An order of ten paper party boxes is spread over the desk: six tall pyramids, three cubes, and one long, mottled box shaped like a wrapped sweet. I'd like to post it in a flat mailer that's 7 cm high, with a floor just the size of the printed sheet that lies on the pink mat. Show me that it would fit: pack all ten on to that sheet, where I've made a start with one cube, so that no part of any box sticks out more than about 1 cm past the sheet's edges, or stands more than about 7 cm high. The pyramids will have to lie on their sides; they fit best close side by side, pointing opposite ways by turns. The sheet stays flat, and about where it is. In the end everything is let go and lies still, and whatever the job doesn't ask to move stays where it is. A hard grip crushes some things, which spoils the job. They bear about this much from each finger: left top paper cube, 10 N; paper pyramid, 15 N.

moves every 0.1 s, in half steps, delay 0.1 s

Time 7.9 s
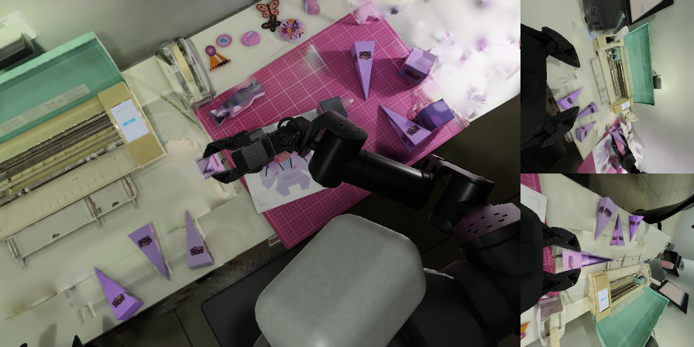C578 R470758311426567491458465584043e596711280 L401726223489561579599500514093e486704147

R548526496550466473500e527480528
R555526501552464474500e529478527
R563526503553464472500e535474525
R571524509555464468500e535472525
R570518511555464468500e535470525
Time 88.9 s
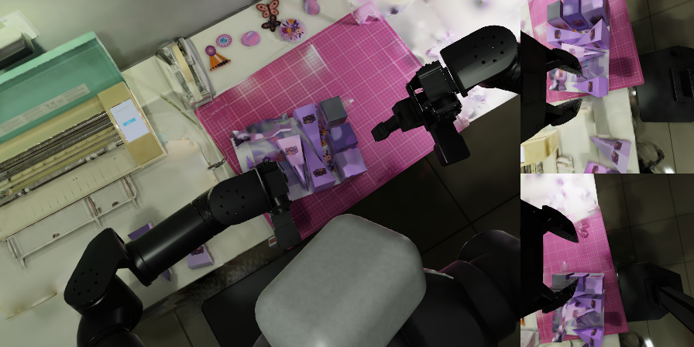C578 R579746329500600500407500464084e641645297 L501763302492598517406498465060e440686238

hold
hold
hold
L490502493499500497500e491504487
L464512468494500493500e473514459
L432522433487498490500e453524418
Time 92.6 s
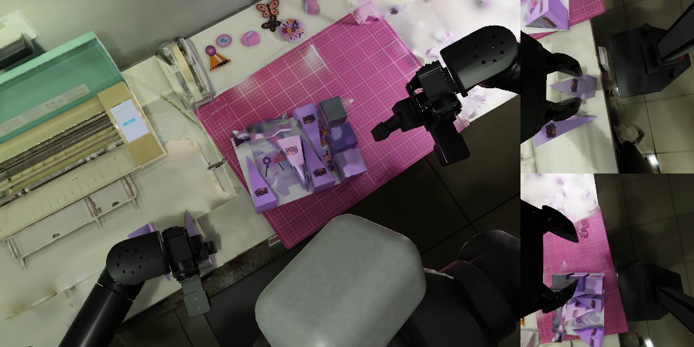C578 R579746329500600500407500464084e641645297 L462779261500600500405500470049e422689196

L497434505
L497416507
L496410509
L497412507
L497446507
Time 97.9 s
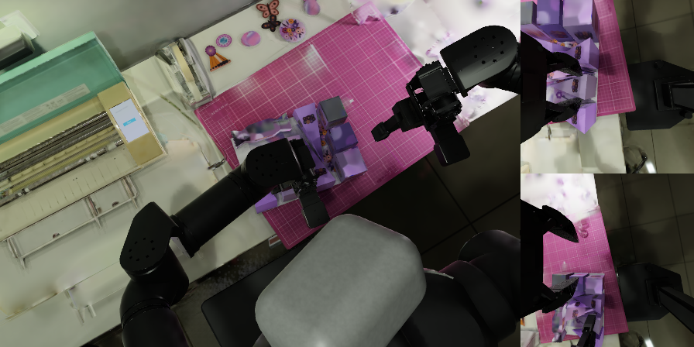C578 R579746329500600500407500464084e641645297 L519777305499600500407499464051e459688250

L504500495
L504484495
L504468495
L502448501500500500506
L498436504502500501506
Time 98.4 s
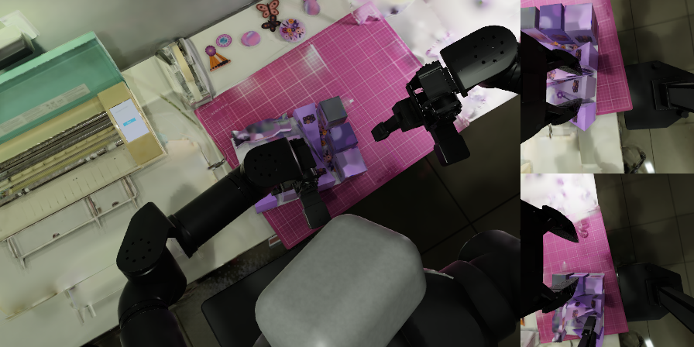C578 R579746329500600500407500464084e641645297 L520773303499600499407499464058e458687250

L502458505503500499505
L500486504
hold
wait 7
L498500499499500497500e495504496
L486502498500498491500e481514480
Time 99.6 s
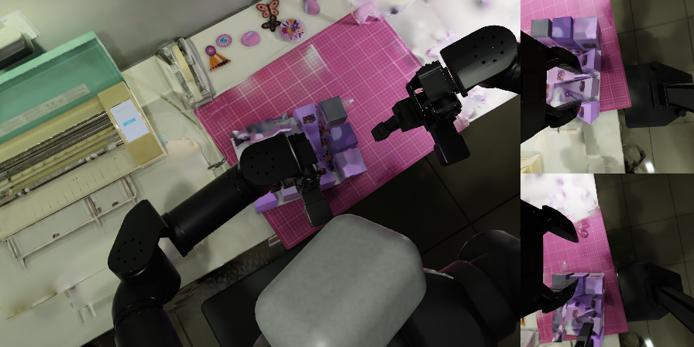C578 R579746329500600500407500464084e641645297 L520766304500600500407500464063e455686249

L466506493501492485500e461528457
L439508489502488481500e444538431
L412510485507486481500e432542410
L380512479510484483500e427540388
L346514465511482490500e426532372
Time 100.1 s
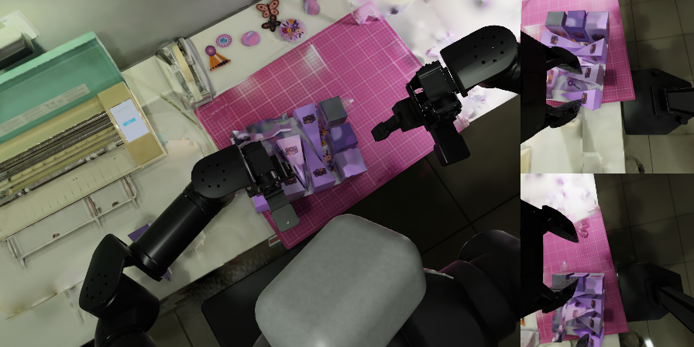C578 R579746329500600500407500464084e641645297 L508767303512599504410512459063e445692238

L315514450512480499500e426516361
L300508432512484508500e432500357
L291500417509488518500e441484362
L300492408507492523500e450468372
L323482407503496526500e459458390
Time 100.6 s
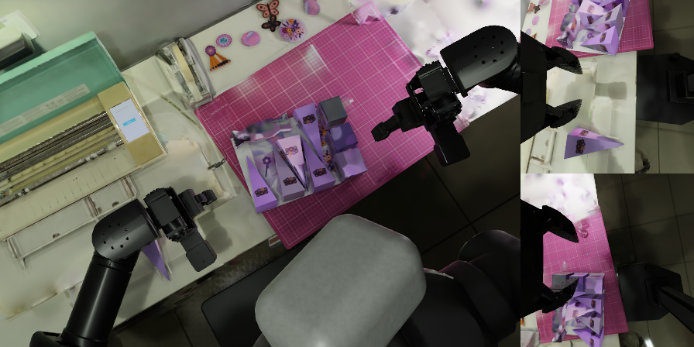C578 R579746329500600500407500464084e641645297 L462769289508598516415516450063e427694204

L352476415501500527500e468458412
L391478435499502522500e479464437
L437486459498502513500e488476464
L475494482e496490485
L496500494
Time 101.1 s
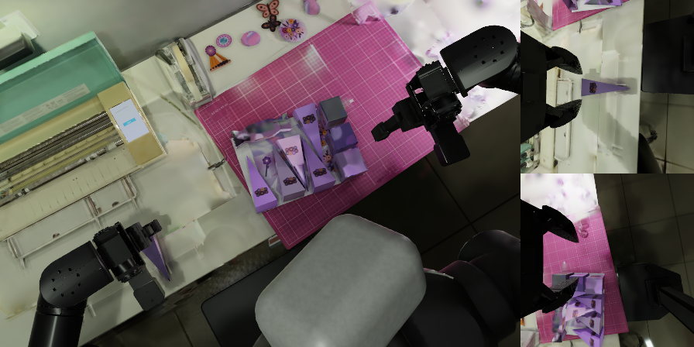C578 R579746329500600500407500464084e641645297 L429764272489598518414500449063e420685184

L500502496
L500504496
L502504496
L499502497
hold
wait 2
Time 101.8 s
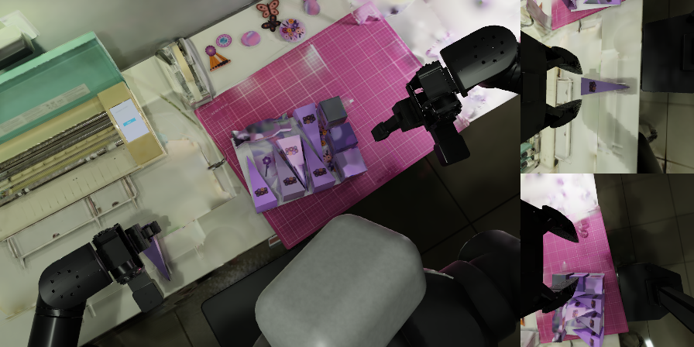C578 R579746329500600500407500464084e641645297 L429764271489598518413500450063e420685183

L501510498
L501520498
L503526499
L503530499
L503532499
L504532497
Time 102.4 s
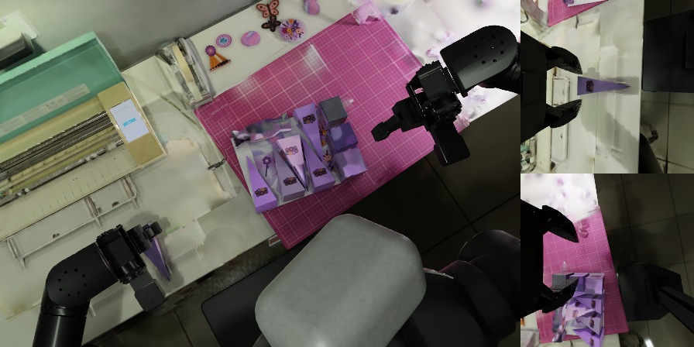C578 R579746329500600500407500464084e641645297 L428769271489598518413499450063e421687184

L504532497
L503532499
L503520499
L503518499501500498495
L502524501500500500495
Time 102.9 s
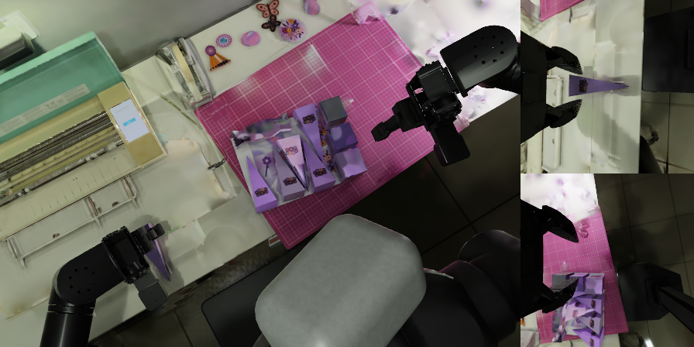C578 R579746329500600500407500464084e641645297 L428775271489598518413499450063e422689184

L504522497498500499494
L506514501499500497495
L500508500500500500494
L502502501500500500494
L502500501500500500494
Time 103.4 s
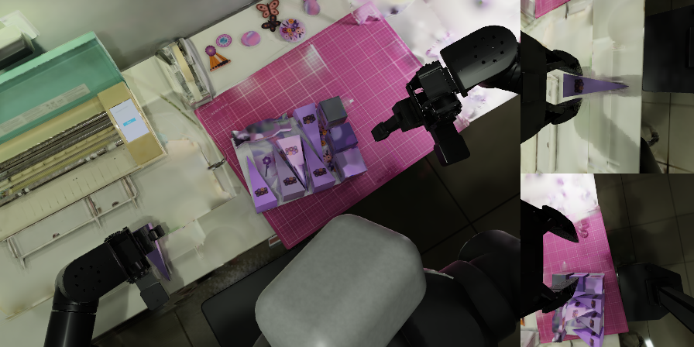C578 R579746329500600500407500464084e641645297 L428779271489598518413499450055e423690185

L502500501500500500494
L502500501500500500494
L502500501500500500494
L502500501500500500495
hold
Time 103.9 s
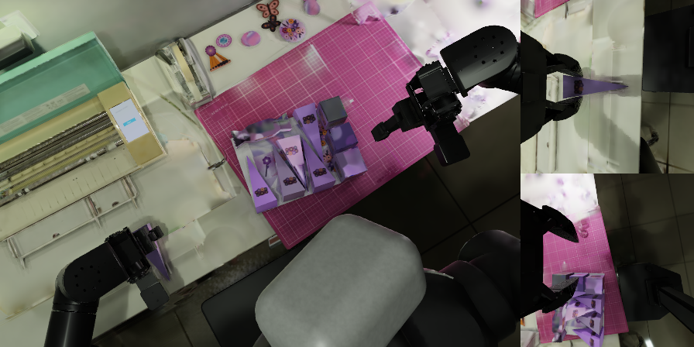C578 R579746329500600500407500464084e641645297 L428779271489598517413499450048e423690185

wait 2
L502476501501500498507
L502452501
L491426505
L491412505
L491444505
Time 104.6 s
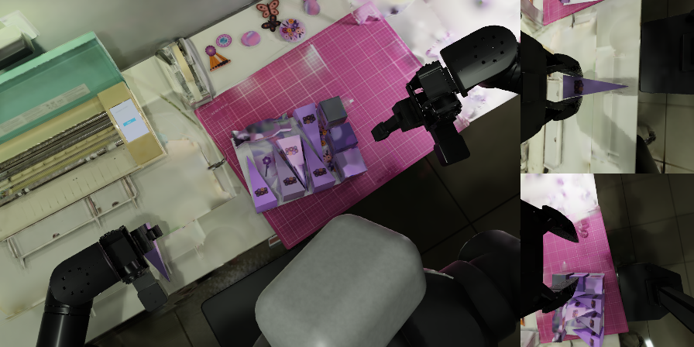C578 R579746329500600500407500464084e641645297 L430771271491598517414500450047e421687184

L489480504
L495498497
L496498498
L496498500
L496498500
L496498500
L496498500
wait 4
L508504506e502504505
L534508527501498494500e507514523
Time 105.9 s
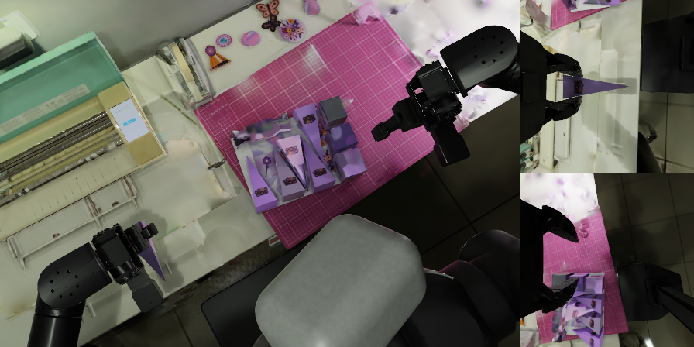C578 R579746329500600500407500464084e641645297 L429764271490598518413500450047e420685185

L574514559502498486500e515528549
L608516584505500480500e522536575
L637512602503504479500e529534598
L657504612500508480500e536526621
L671492616501512485500e544514636
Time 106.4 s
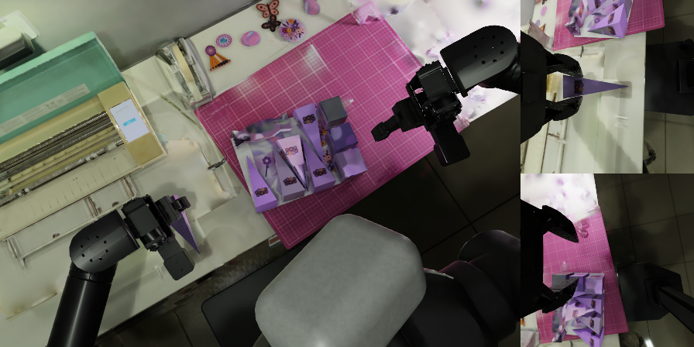C578 R579746329500600500407500464084e641645297 L452767290503598519414512450047e425691201

L670484609499514493500e552496642
L661478596499518502500e556478644
L641474582499518511500e560462635
L614474567500518518500e564452623
L589476555501516521500e562448602
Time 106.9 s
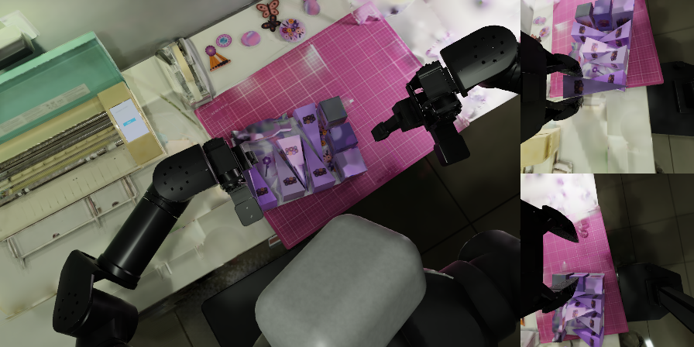C578 R579746329500600500407500464084e641645297 L490762315506598518409512460047e438688234

L562480542503512521500e555450581
L538486531502508519500e543460558
L520492518500506513500e528474533
L507498508502502505500e513490515
hold
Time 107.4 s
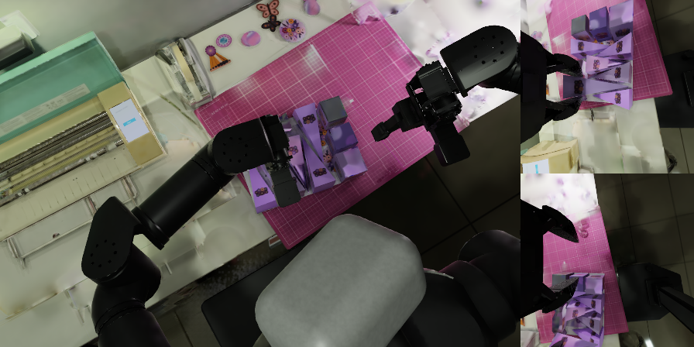C578 R579746329500600500407500464084e641645297 L502758323493598520405500467047e448678251

hold
hold
hold
L504508502
L504518502
L502528501
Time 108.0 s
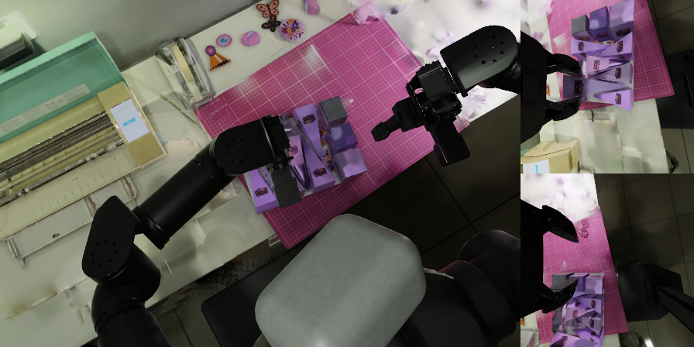C578 R579746329500600500407500464084e641645297 L502759324493598520405500468047e449678251

L502532496
L503534495
L503534495
L503528495
L502526496
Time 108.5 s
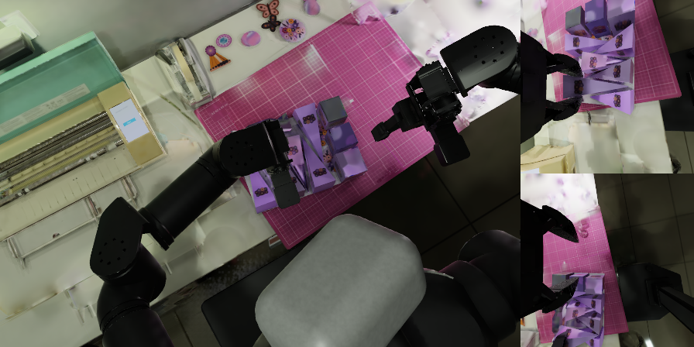C578 R579746329500600500407500464084e641645297 L502765324493598521405500467047e451680251

L504530497
L503534495
L503534495
L503528495
L503526495
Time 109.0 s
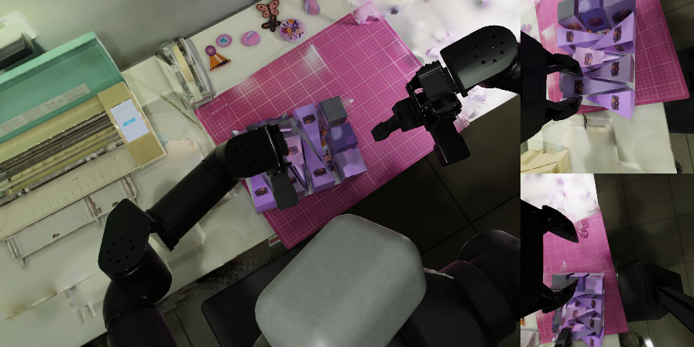C578 R579746329500600500407500464084e641645297 L502772324493598521405500467047e453682251

L503528495
L503524495
L503518495
L504510497497500501514
L504506497497502501509
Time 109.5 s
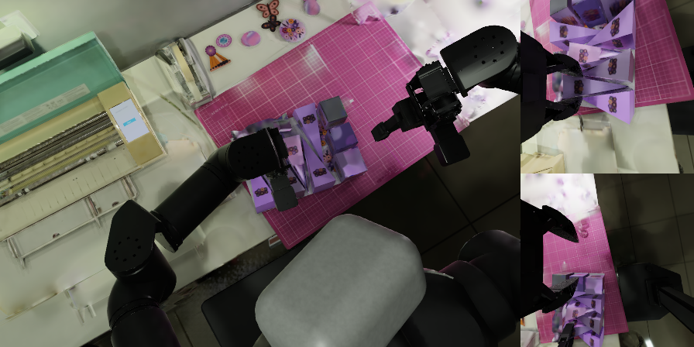C578 R579746329500600500407500464084e641645297 L502777324492598520406500467048e454684251

L504502497498502499506
L501500498
L501478498
L500458500
L501434503503500499515
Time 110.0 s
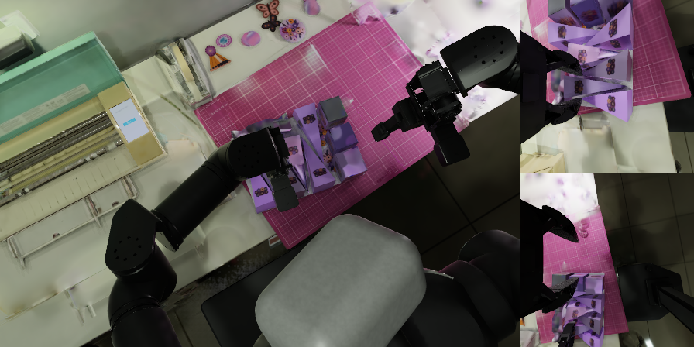C578 R579746329500600500407500464084e641645297 L502775323492598519405499468056e454683251

L501420503503500499515
L503448504501500498512
L502482505501500498505
hold
hold
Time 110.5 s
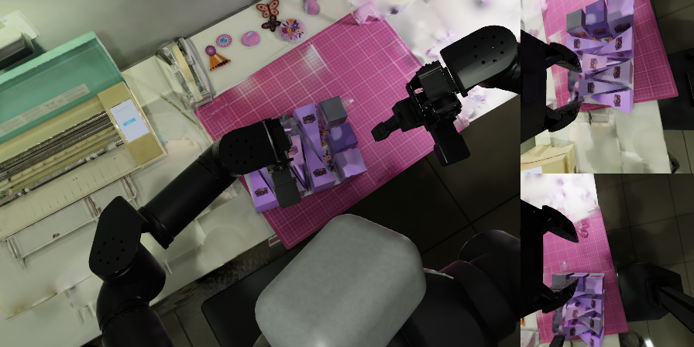C578 R579746329500600500407500464084e641645297 L503763324493598520405500468071e449679251

hold
L480468473500500500522
L460434448500500500522
L452418442500500500517
L455416441503500499507
L455416441
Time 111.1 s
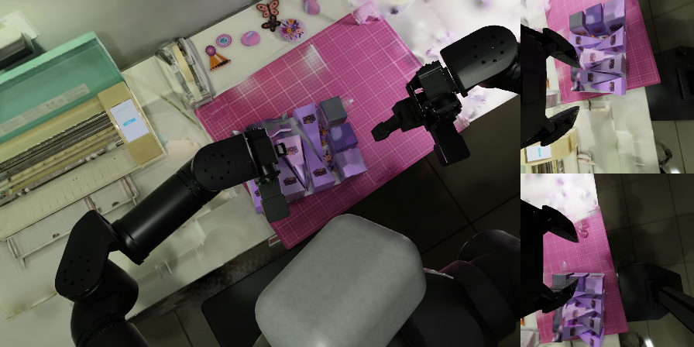C578 R579746329500600500407500464084e641645297 L496753315492598518405499468091e440678245

L455416441
L472448469e461468475
L492482494e486480496
hold
hold
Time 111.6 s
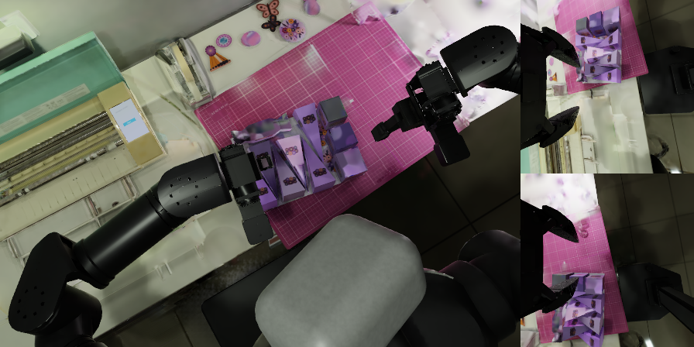C578 R579746329500600500407500464084e641645297 L488739304493598520405500468093e427672236

hold
hold
hold
hold
hold
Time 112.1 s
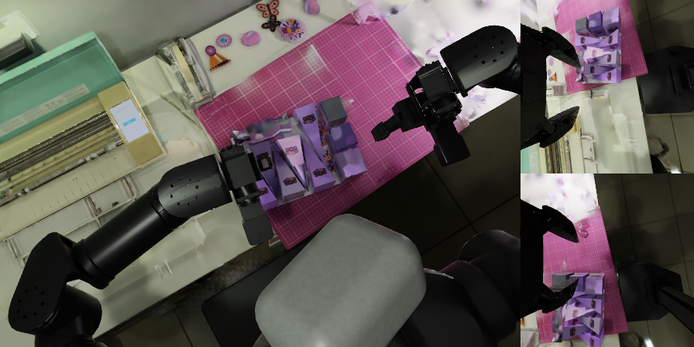C578 R579746329500600500407500464084e641645297 L488739304493598520405500468093e427672236

hold
hold
hold
hold
hold
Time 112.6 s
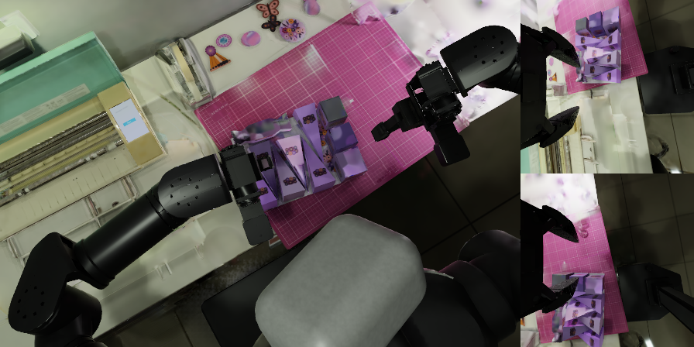C578 R579746329500600500407500464084e641645297 L488739304493598520405500468093e427672236

hold
hold
hold
hold
hold
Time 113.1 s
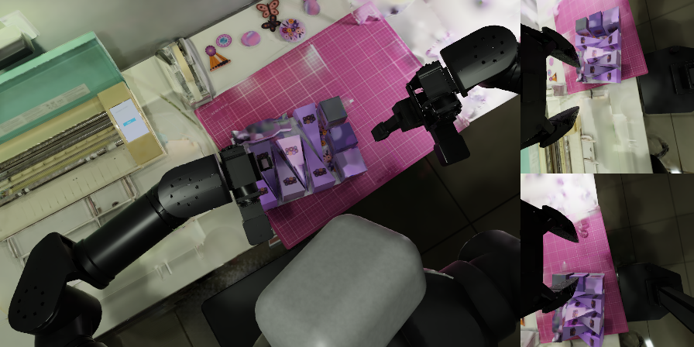C578 R579746329500600500407500464084e641645297 L488739304493598520405500468093e427672236

done
